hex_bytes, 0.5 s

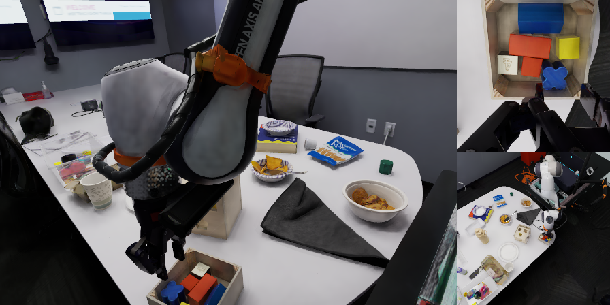R -135 371 338, -2 100 -1, -48 -2 -88, 44. Camera 483, -3 42 91, 100 8 0

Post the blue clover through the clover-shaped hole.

81080889B80381F8227E2
